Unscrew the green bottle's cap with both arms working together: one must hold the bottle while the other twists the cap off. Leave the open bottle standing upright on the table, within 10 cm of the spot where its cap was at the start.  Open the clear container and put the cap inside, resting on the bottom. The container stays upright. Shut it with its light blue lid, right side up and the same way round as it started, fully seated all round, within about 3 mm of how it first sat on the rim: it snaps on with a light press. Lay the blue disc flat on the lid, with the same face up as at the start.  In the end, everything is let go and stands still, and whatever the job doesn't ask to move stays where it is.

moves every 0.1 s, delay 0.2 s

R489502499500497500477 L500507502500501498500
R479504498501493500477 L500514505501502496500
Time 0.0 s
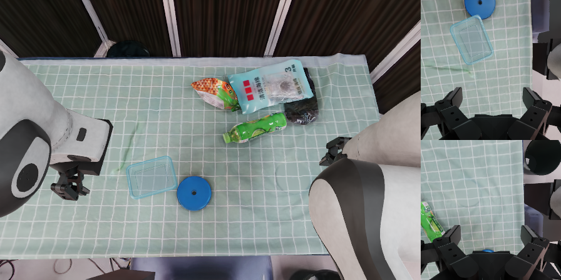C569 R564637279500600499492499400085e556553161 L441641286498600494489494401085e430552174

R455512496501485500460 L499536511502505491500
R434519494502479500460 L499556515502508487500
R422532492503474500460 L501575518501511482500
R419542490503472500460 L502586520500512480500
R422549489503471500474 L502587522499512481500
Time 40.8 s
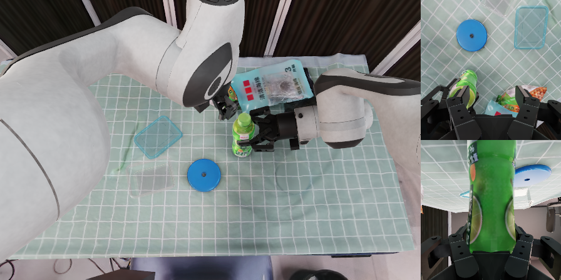C569 R525680327406533498500495400055e584568249 L508647330502600502432500574065e446549232

R494502516506502506490 L536493505
R494504515506502506490 L530494505
R494504515506502506490 L521496504
R494505515506502505490 L515496503
R494504515506502505490 L509497502
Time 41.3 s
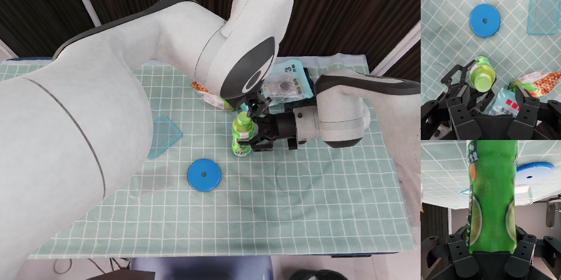C569 R525680328405530498500495400055e586570250 L524645330502600501432500574065e451552237

R494504515506502505490 L504497501
R494504515506502505490 L502498501
R494504515506502505490 L501498500
R494504514506502505490 L501498500
R494504514506502505490 L501498500
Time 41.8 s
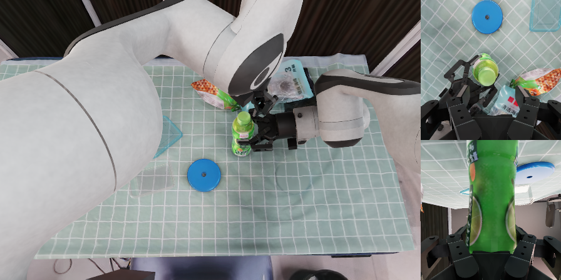C569 R524680328405530498500495400055e586570250 L526645331502600501432501574065e453553239

R494504514506502505490 L502498501
R494504514506502505490 L502499501
R494504515506502505490
R494504515506502505490
R495505514506502504490
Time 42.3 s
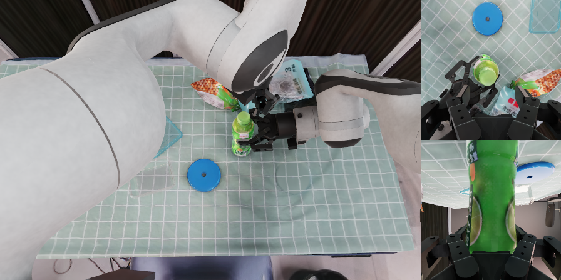C569 R524680328405530498500495400055e586570250 L527644331500600500432500573065e453553240

R495505512505502504490
R495505512505502503490
R495505511505502503490
R496505511505502503490
R496505511505502503490
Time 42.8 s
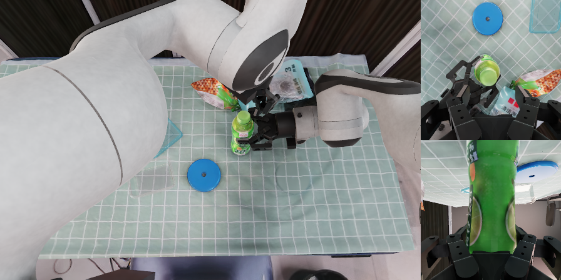C569 R524680328404528499500496400055e586571251 L527644331500600499432501573065e453554241

R496505511505502503490
R496505511505502503490
R496505511505502503490
R496505511505502503490
R496505511505502503490
R496505511505502503490
R496505511505502503490 L500502499
R496505511505502503490 L500505498
R496505511505502503490 L501515497
R496505511505502503490 L501524496
R496505511505502503490 L502532496
R496505511505502503490 L503536497
R496505511505502503490 L504534499
R496505511505502503490 L504530500
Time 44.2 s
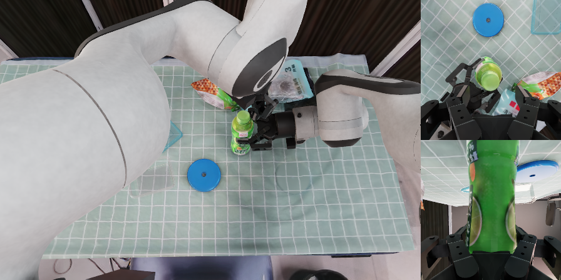C569 R524680328404528499500496400055e586571251 L527649330499600499432501574065e454554241

R496505511504502503490 L503524501
R496505511504502503490 L503519502
R497505511504502503490 L502514503
R497505511504502502490 L502511503
R497505511504502502490 L502509503
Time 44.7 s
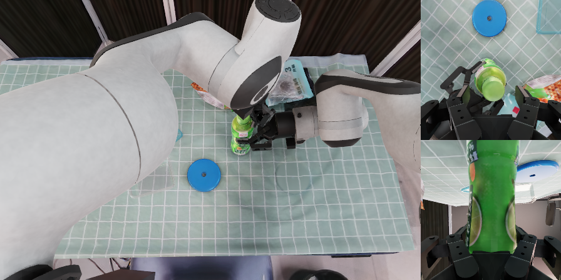C569 R524680328404528499500496400055e586571251 L527657329499600498433501574065e455555243

R497505511504502502490 L502508502
R497505511504502502490 L503508502
R497505511504502502490 L503508502
R497505511504502502490 L502507502501499499460
R497505511504502502490 L501505501501500499460
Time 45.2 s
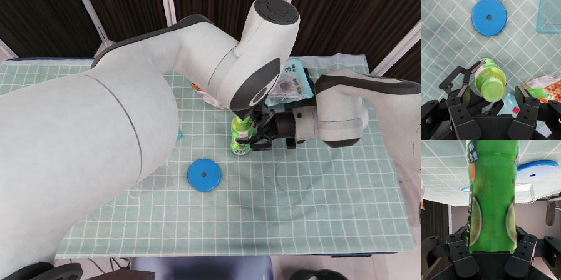C569 R524680329404528499500496400055e586571251 L527657329500600499432501574065e455555243

R497505511504502502490 L501503501501500499460
R497505511504502502490 L500500500500500500460
R497505511504502502490 L500499499500500500466
R497505511504502502490 L500499499500500500467
R497505511504502502490 L500499499500500500467
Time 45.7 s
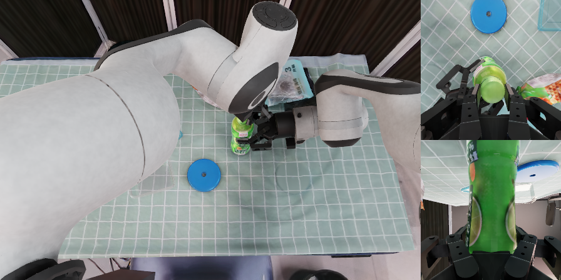C569 R524680329404528499500496400055e586571251 L528659330500600500432500574034e455555243

R497505511504502502490
R497505511504502502490
R497505511504502502490
R497505511504502502490
R497505511504502502490 L500499499500493500490
R497505511504502502490 L500499499500487500490
R497505511504502502490 L500499499500470500490
R497505511504502502490 L500498499500456500490
R497505511504502502490 L500498499500444500490
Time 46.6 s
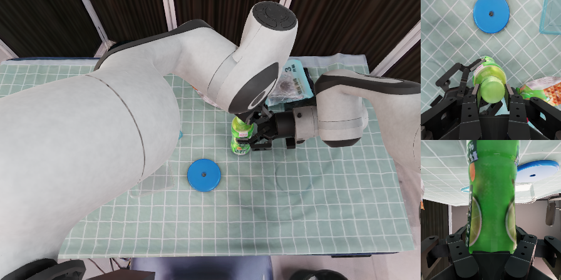C569 R524680329404528499500496400055e586571251 L528659330500600500426500567034e455555243

R497505511504502502490 L500498499499438500490
R497505511504502502490 L501497498499435499490
R497505510504502502490 L501497498499434499490
R497505510504502502490 L501496498499434498490
R497504510504502502490 L502496497499433498490
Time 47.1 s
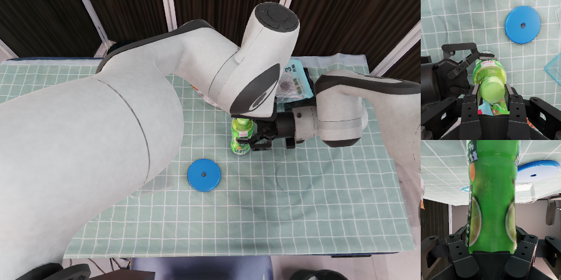C569 R524680329404527499500497400055e586571251 L527659330499600502400499500034e456555243

R497504509504502501490 L502495497499433497490
R497504509504501501490 L502495497498433497490
R498504508503501501490 L502497496498433496490
R499504507 L502498496497433496490
R499503506 L502500495497432496490
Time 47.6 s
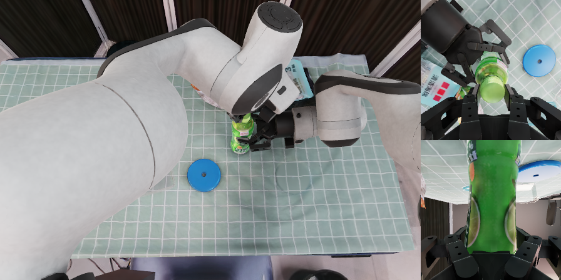C569 R523680330403526500500498400054e587572252 L527658330497600503436501423033e457555241

R499503506 L502500495497432497490
R499503506 L503500496498433497490
R499503506 L502500496498433497490
R499503506 L502501497498433497490
R499503505 L502501497497433496490
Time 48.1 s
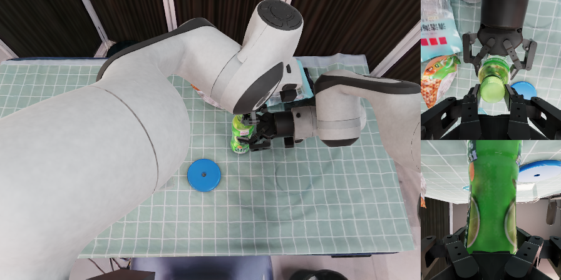C569 R523680330403526500500498400055e587572252 L528657330497600503528504404033e458555240

R499503505 L501501497497433496490
R499503505 L501501498497433497490
R499503505 L500500498498435497490
R499503505 L500499498498438497490
R500503505 L500494498497453497490
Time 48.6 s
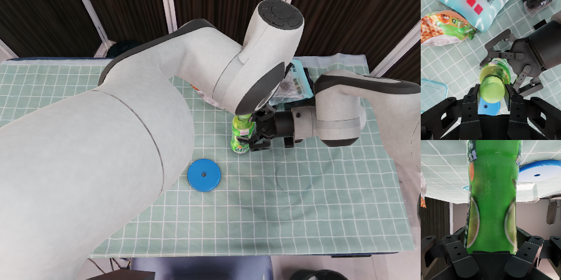C569 R523680330403526500500498400055e587572252 L528657330498600502588503452033e459555239

R500503505 L499489498497466497490
R500503505 L499483498497481497490
R500503505 L499476498497490498490
R500503505 L500474498497495498490
R501503504 L500473497497497498490
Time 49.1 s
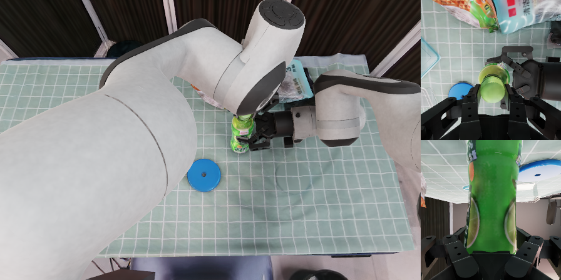C569 R523680330403525500500498400054e587573252 L528656330498600503600502501033e460554238

R501503504 L500478496497498498490
R501503504 L500483495496499498490
R501503504 L500488495496499498490
R501503504 L500490495496499498490
R501503504 L501492495497499498490
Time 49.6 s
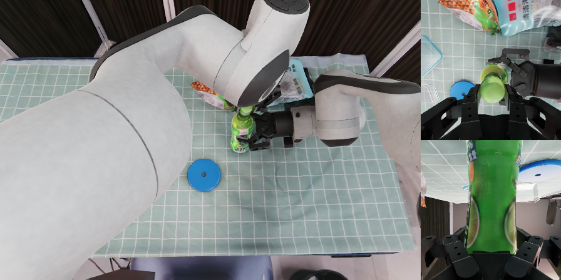C569 R523680330403525500500498400054e587573252 L528650331498600503600502504033e459554237

R501503504 L501492495497499498490
R501503504 L501492494497499498490
R501503504 L501492494497499498490
R501503504 L501492495497500498490
R501503504 L501493497
R501503504 L500496498
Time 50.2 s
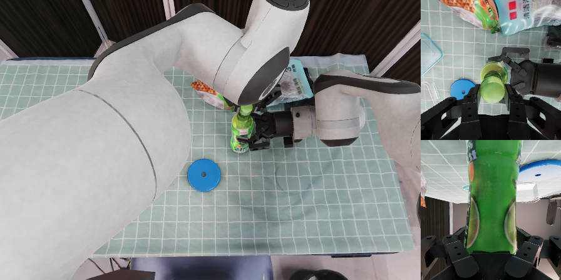C569 R523680330403525500500498400054e587573252 L528649330498600501600501505033e459554237

R501503504
R501503504
R501503504 L500502500
R501503504 L500502500
R501503504 L500502500
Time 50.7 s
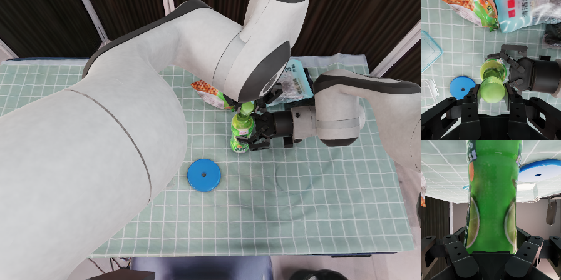C569 R523680330403525500500499400054e587573252 L528648329500600500600500505033e458553236

R501503504 L500502500
R501503504 L500502500
R501503504 L500502500
R501503504 L500502500
R501503504 L500502500
R501503504 L495502499500505500490
R501503504 L490501497500511500490
R501503504 L476499493500525500490
R501503504 L464496489500537500490
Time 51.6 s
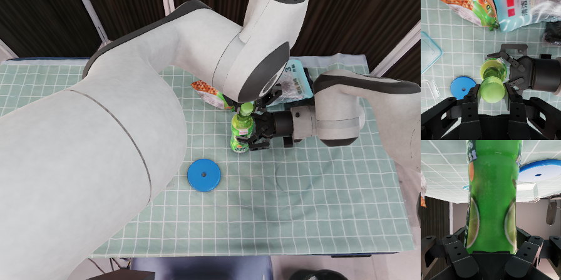C569 R523680330403525500500499400054e587573252 L528648329499600499600501502033e458553236

R502503504502501500525 L453495485501546499490
R502503504502501500525 L446495482502551498490
R512499504501501500531 L445501480502553498490
R521493503501501500524 L445507478503554498490
R531484500500500501513 L447513478503555499490
